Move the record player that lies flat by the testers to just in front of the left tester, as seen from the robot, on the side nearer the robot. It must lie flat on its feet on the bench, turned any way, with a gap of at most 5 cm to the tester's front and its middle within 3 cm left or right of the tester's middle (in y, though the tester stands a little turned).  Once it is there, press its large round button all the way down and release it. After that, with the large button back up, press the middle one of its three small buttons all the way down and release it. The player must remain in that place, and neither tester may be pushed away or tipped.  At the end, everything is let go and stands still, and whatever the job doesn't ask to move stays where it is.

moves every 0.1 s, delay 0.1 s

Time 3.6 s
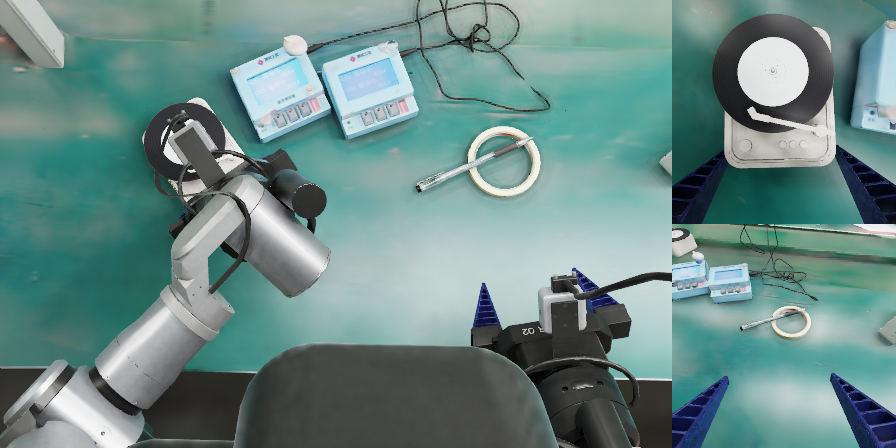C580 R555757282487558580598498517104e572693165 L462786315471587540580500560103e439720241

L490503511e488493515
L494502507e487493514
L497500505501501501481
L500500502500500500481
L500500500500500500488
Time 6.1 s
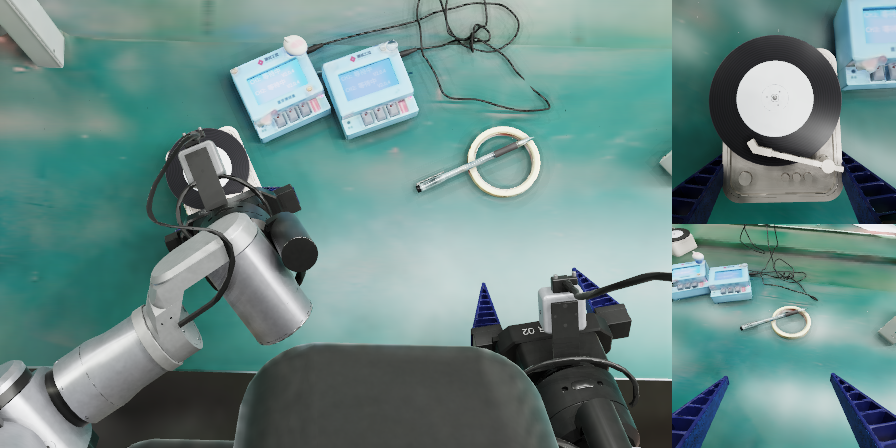C580 R555757282487558580598498517104e572693165 L465781307481586546593500538097e426718239

L512501486500516500490
L512501487499516499490
L512502490499517499490
L511502492500517500490
L511503494500516500490
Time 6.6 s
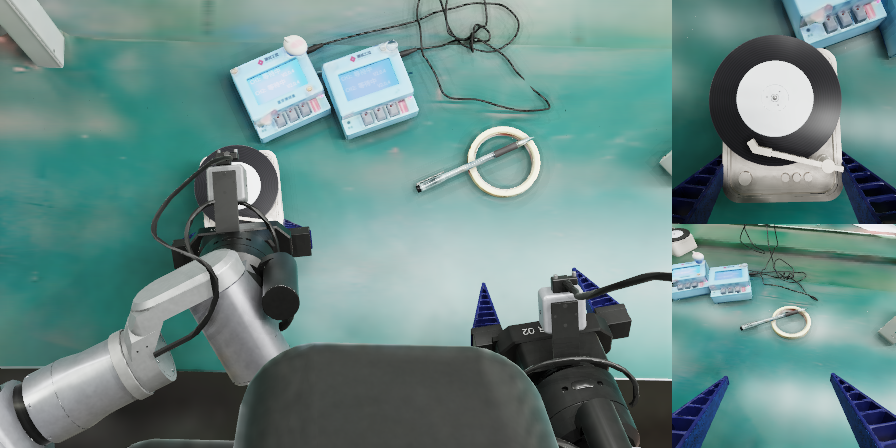C580 R555757282487558580598498517104e572693165 L472781300497587550600500505097e418716237

L511503496500516500490
L512503500500517500490
L512504501500517500490
L506503502500509500490e497499500
L503505502500504500490e501501498
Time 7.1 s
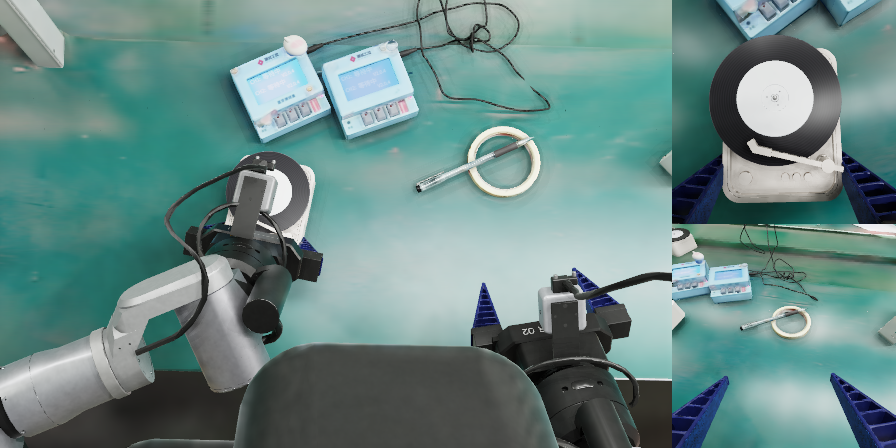C580 R555757282487558580598498517104e572693165 L477783300510587549598501479097e413713239

L506506502500504499490
L505506502500504500490
L504504503500503500490
L504504502500503500490
L505504502500504500490
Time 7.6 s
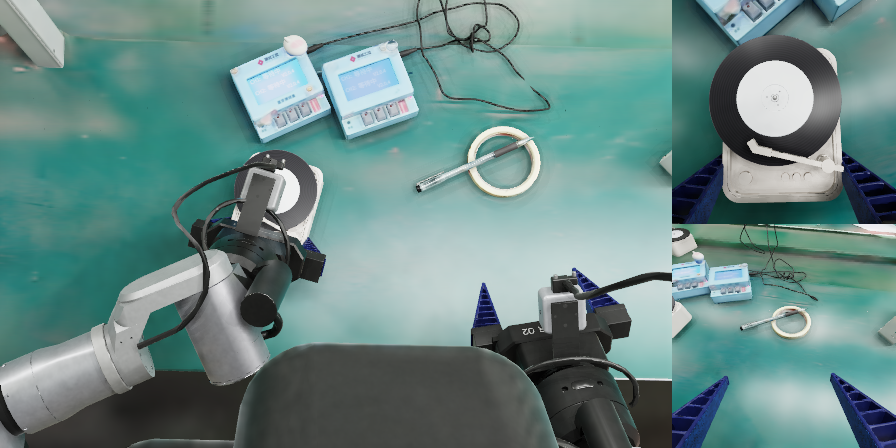C580 R555757282487558580598498517104e572693165 L479785301513587548596501473097e414713239

L504505501
L502505500
L502503500500500499514
L502501500500500499507
L501501499499500500505
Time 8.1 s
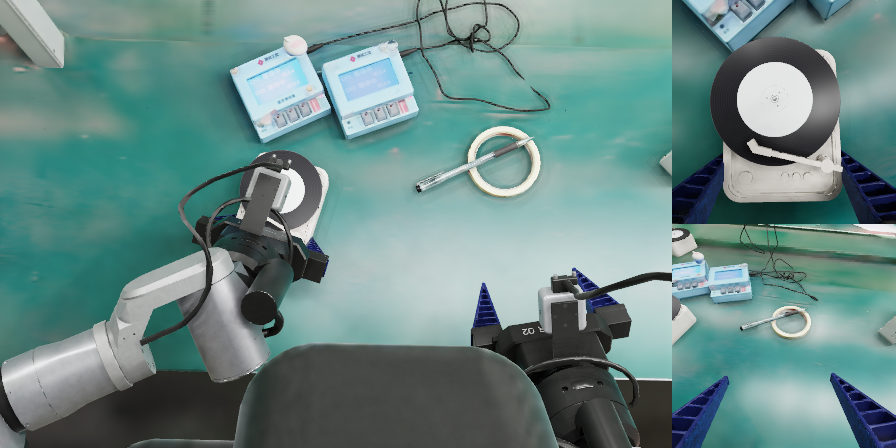C580 R555757282487558580598498517104e572693165 L480787301515586548595501470100e414713240

hold
hold
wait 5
L498490496
L496481493
L496473489498500498500
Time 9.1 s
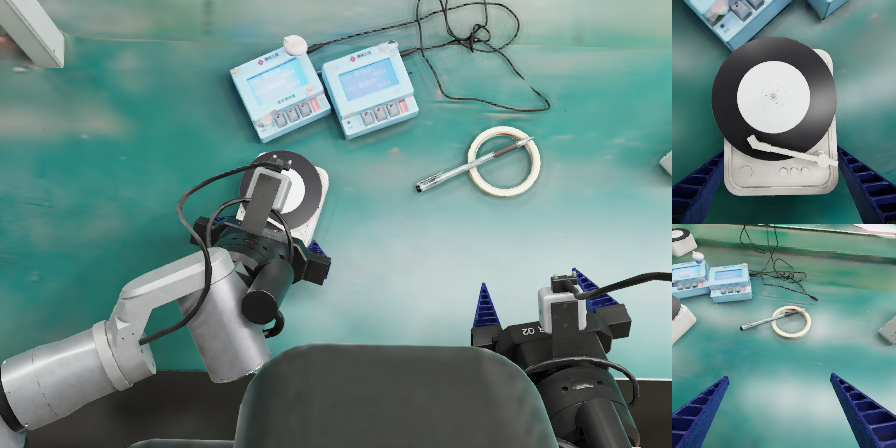C580 R555757282487558580598498517104e572693165 L480784300514587547595501470102e413712240

L496468486495501497500
L495477492492502495460
L494488499489503493460
L491494504488503493460
L489496507488502494460
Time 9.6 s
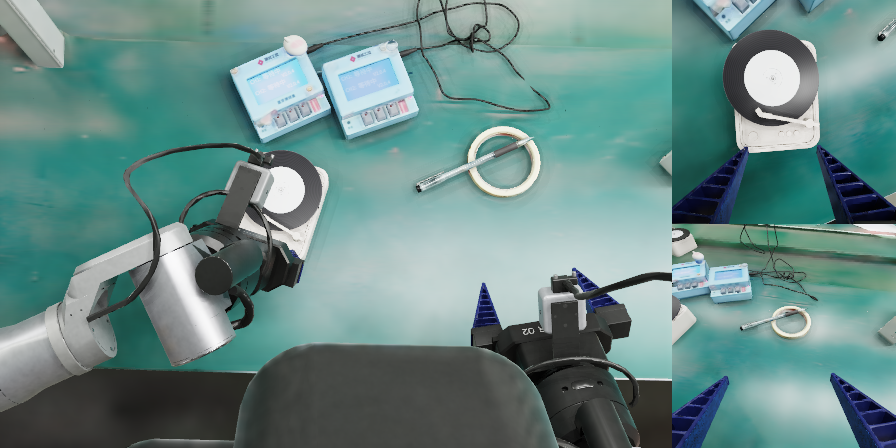C580 R555757282487558580598498517104e572693165 L478775294524592532594487467063e406707243

L489499509488502494460e494490510
L489500510489502494460e497492510
L492501507494500497475
L493502507494500498493
L496503503492502496500
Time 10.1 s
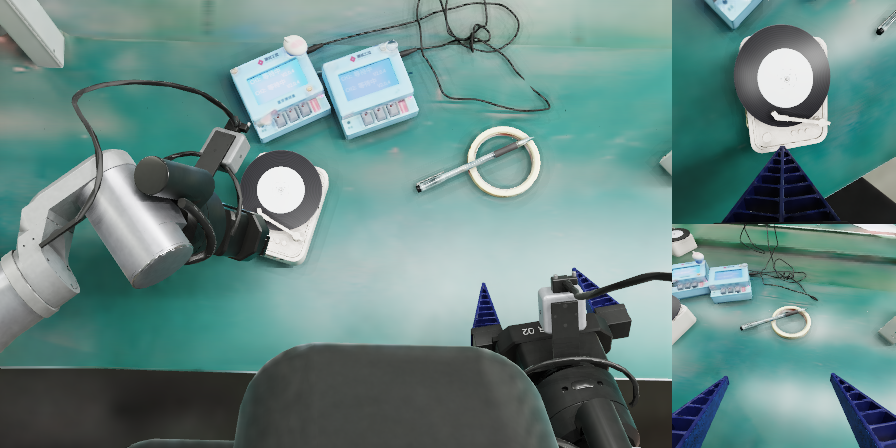C580 R555757282487558580598498517104e572693165 L474775297533593512590472468000e403702248

L494503507493501496500
L497502504496500498500
L498502504496500498500
L499504501493502496500
L496505503492501496500
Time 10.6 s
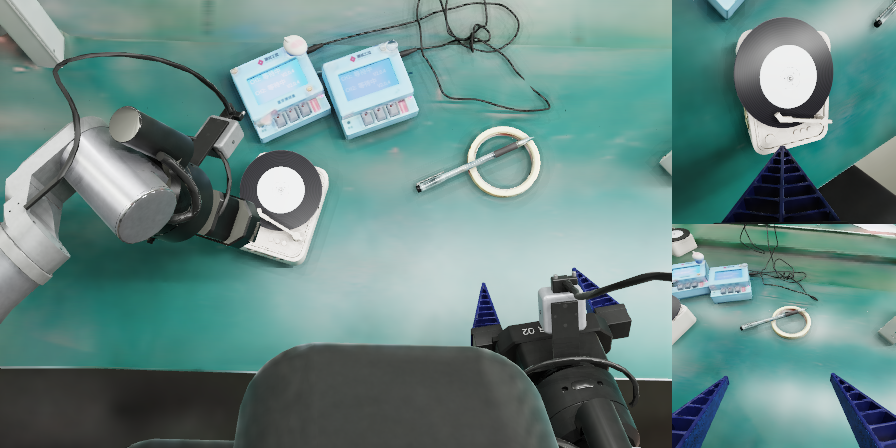C580 R555757282487558580598498517104e572693165 L473776298540592499587461469000e405701252

L497504503494500498500
L498502502
hold
hold
hold
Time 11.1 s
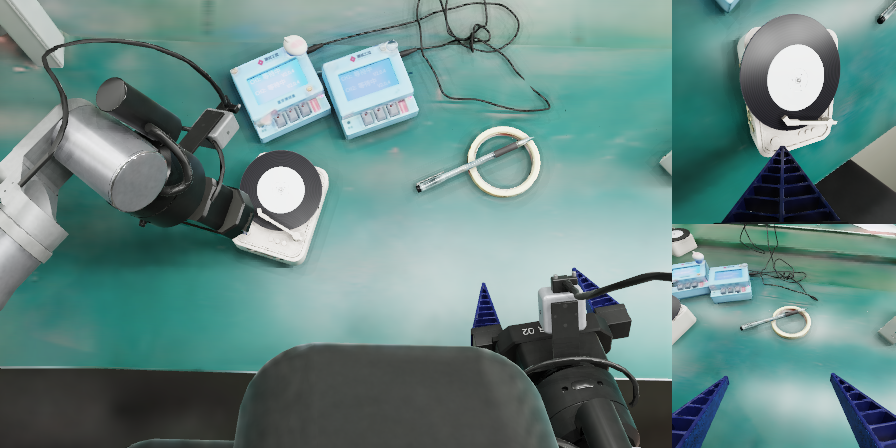C580 R555757282487558580598498517104e572693165 L472777298542591494586458471000e407701254

L500503500
L500505500
L500505501
L499504501
L500504500
L500504500
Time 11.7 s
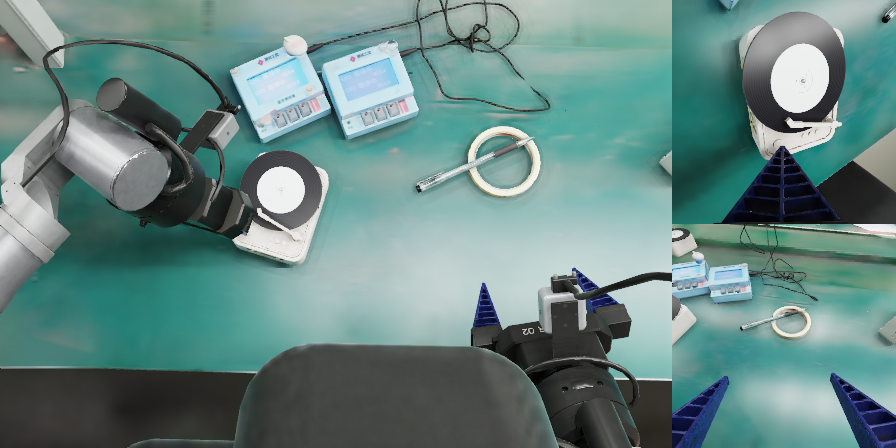C580 R555757282487558580598498517104e572693165 L472779299542591494586458471000e407701254

L500504500
L500504500
L500504499
L500504499
L499505499
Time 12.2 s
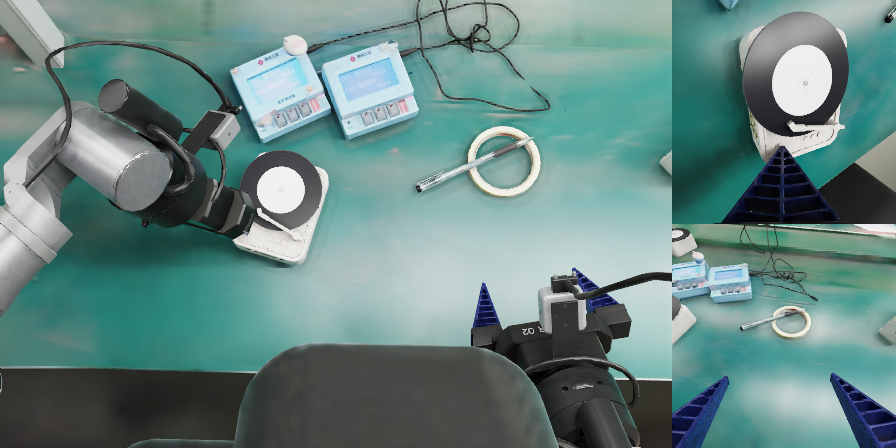C580 R555757282487558580598498517104e572693165 L472780299542591494586458471000e408702254

L499506499
L500500500
hold
hold
hold
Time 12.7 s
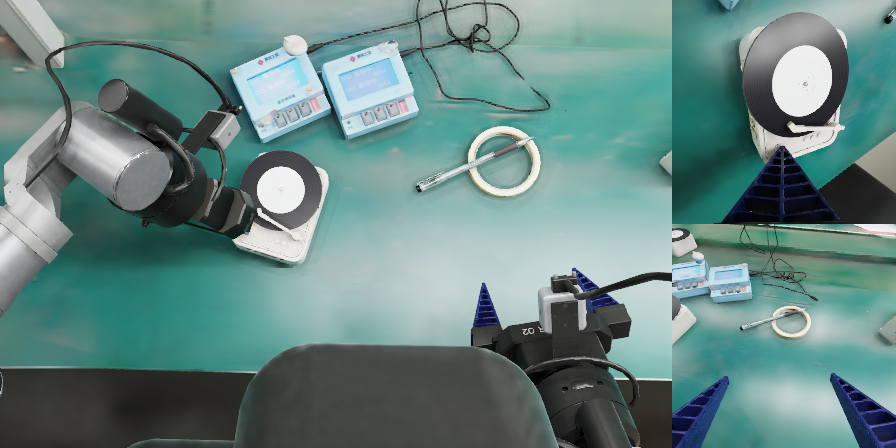C580 R555757282487558580598498517104e572693165 L472780299542590494586458471000e408702254

hold
L500498500500501500500
L500496500
L500496500
L501497500
L503497499
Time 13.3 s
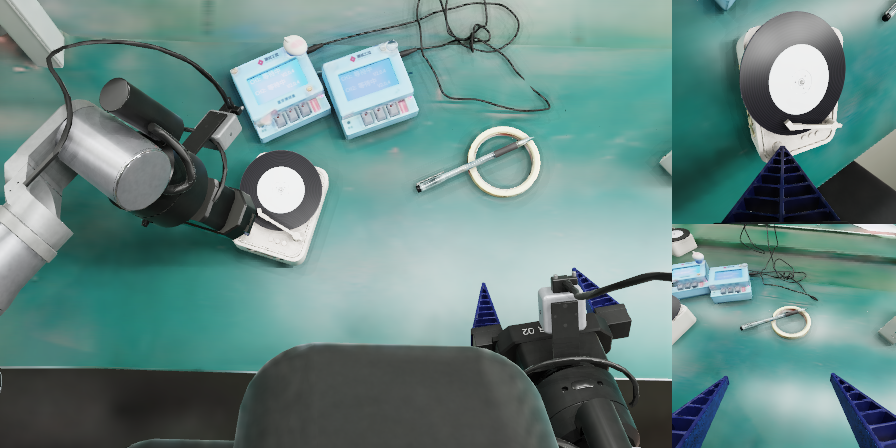C580 R555757282487558580598498517104e572693165 L472779299542591493586458470000e408701254

L504497499
L504498499
L505499499
L506499499
L507499498
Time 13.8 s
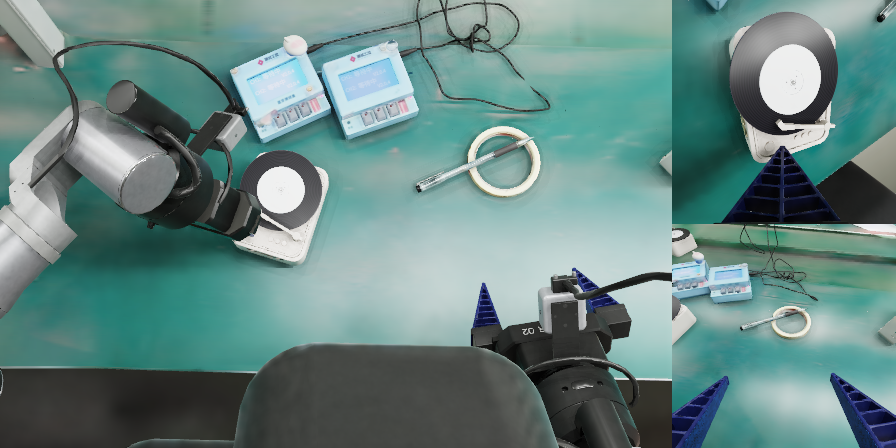C580 R555757282487558580598498517104e572693165 L474778298542591493586458470000e408702254

L506499498
L506499498
L506500499
L507500498
L507499498
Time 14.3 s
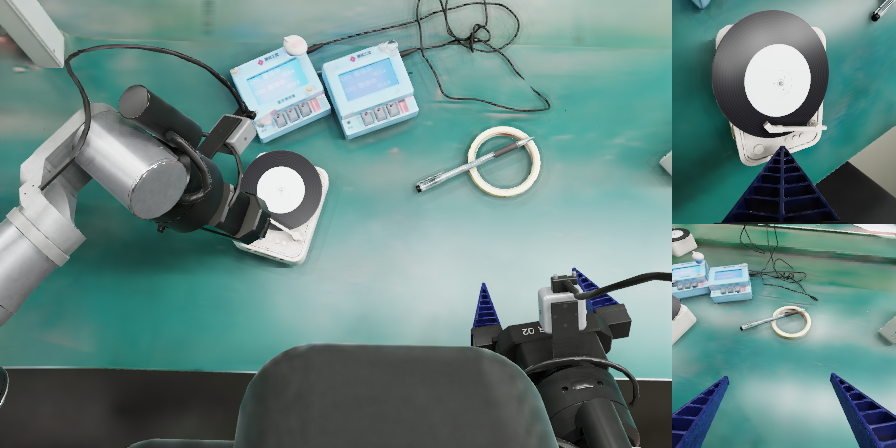C580 R555757282487558580598498517104e572693165 L477778297542591493586458470000e409702254

L506499499
L506499499
L506499498
L506499498
L505501499
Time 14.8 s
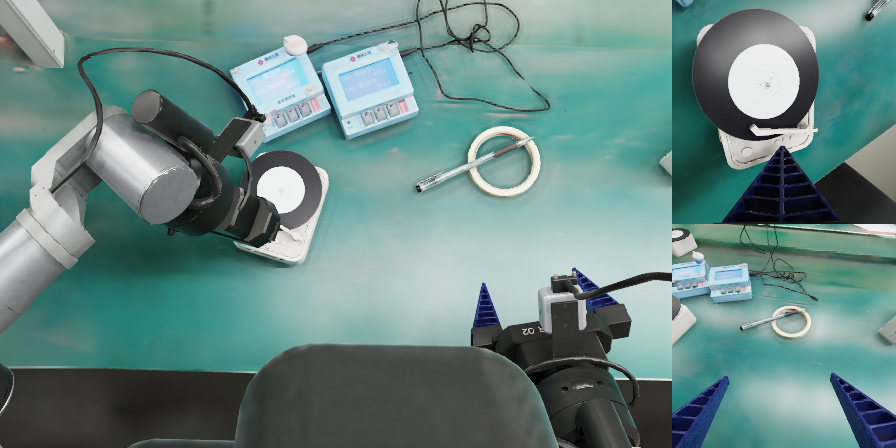C580 R555757282487558580598498517104e572693165 L480778296542591493586458470000e410703255

L505502499
L505502499
L504502500
L502503501
L501503501
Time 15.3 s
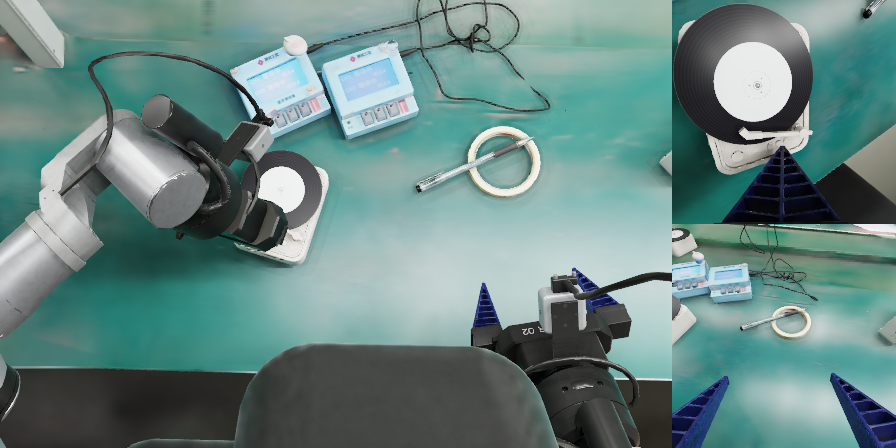C580 R555757282487558580598498517104e572693165 L482779295542591493586458470000e411704255

L501503501
L501503500
L500503500
L500503500
L500504500
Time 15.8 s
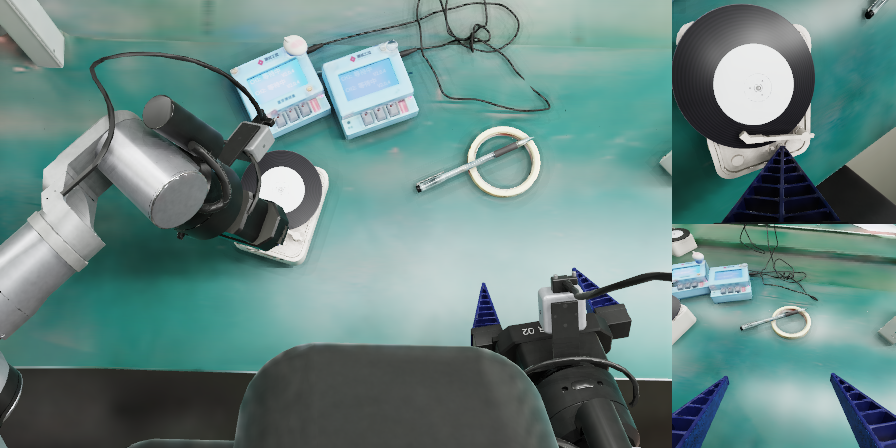C580 R555757282487558580598498517104e572693165 L482780295542591493586458470000e412704255

L500500500
hold
hold
hold
L500493500
L500486500
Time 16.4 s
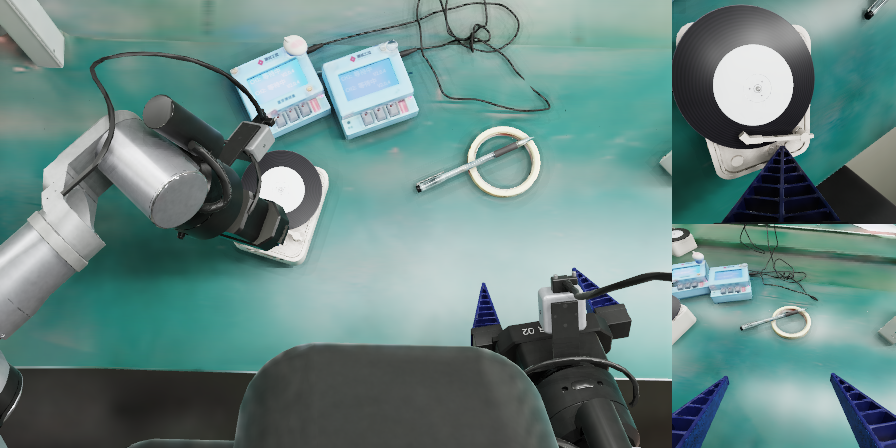C580 R555757282487558580598498517104e572693165 L482780295542591493586458470000e411704254

L495474497507499502540
L490465495514498504540
L482467486517499505540
L476472482517499505540
L481483485512500503540
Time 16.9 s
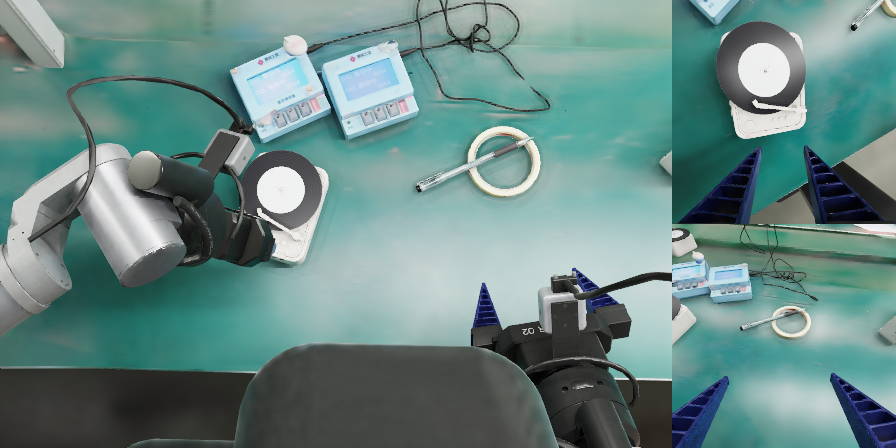C580 R555757282487558580598498517104e572693165 L475767293535593513589471466051e401699248

L491491492507500501540
L494495497505499501528
L494496497504500501513
L495497497503500501500
L495497499503499501500
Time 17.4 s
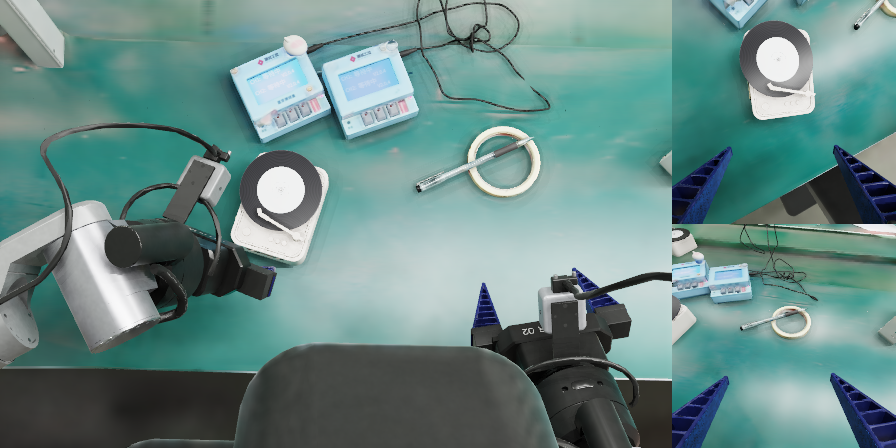C580 R555757282487558580598498517104e572693165 L470763289532592524590478463102e394696239

L495497499503499501500
L495497498503499501500
L497498498
hold
hold
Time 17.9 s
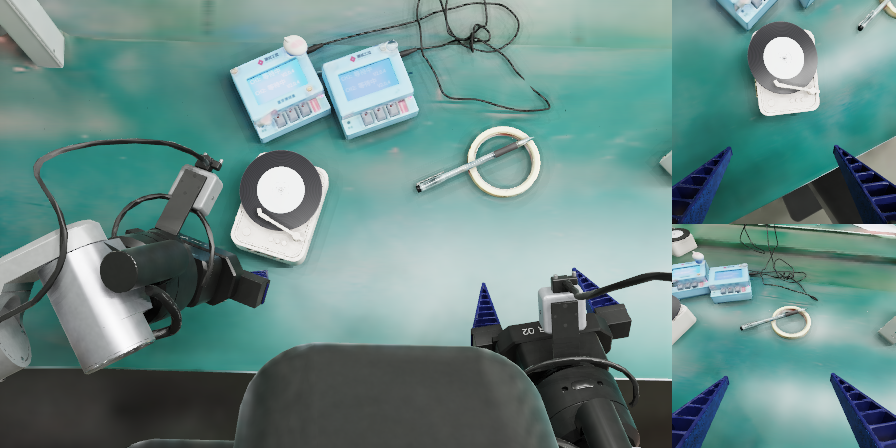C580 R555757282487558580598498517104e572693165 L468762288531591528591481464103e392695237

hold
hold
hold
hold
hold
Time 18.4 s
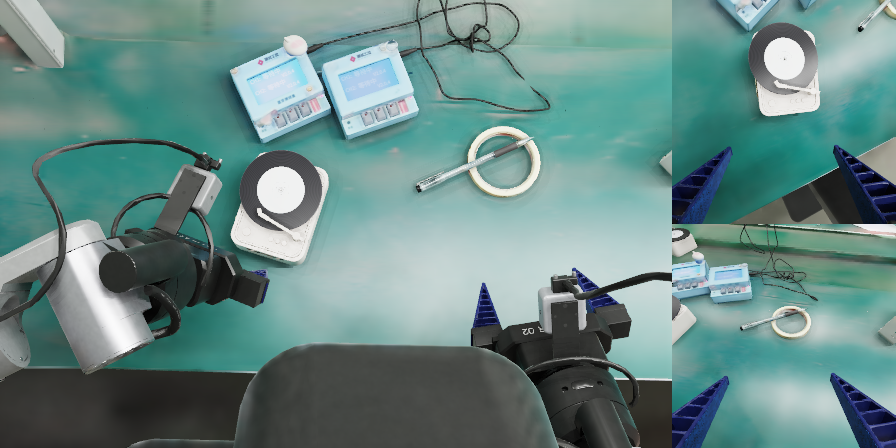C580 R555757282487558580598498517104e572693165 L468762288531591528591481464103e392695237

hold
hold
hold
hold
hold
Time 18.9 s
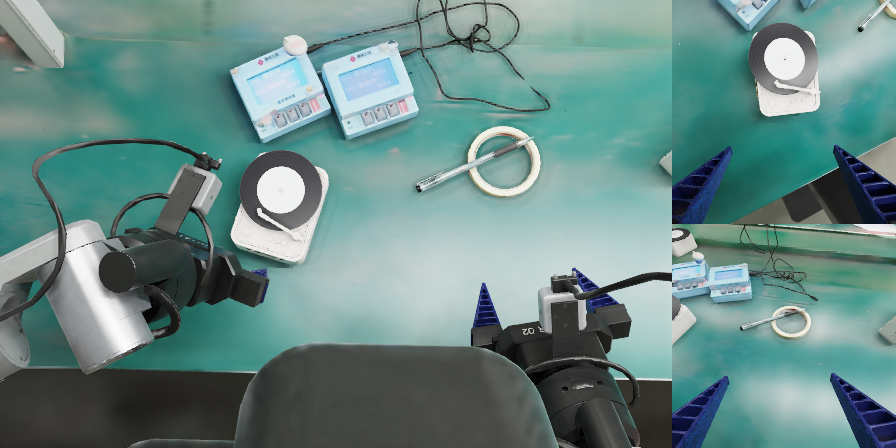C580 R555757282487558580598498517104e572693165 L468761288531591528591481464103e392695237

hold
hold
hold
hold
hold
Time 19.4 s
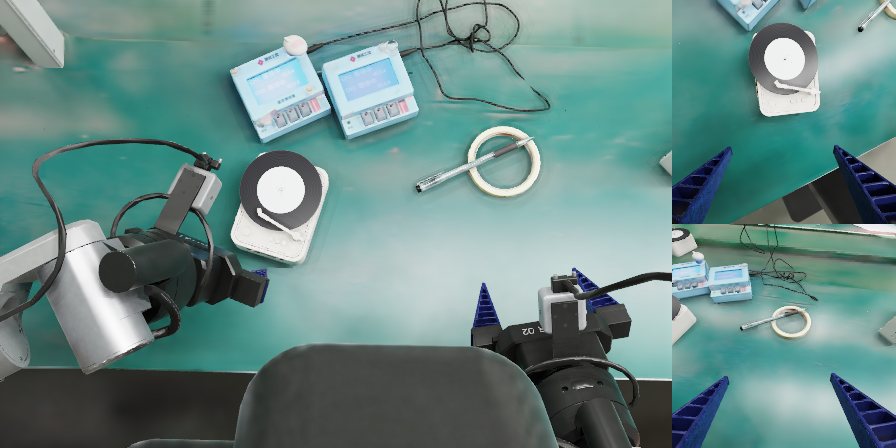C580 R555757282487558580598498517104e572693165 L468761288531591528591481464103e392695237

done
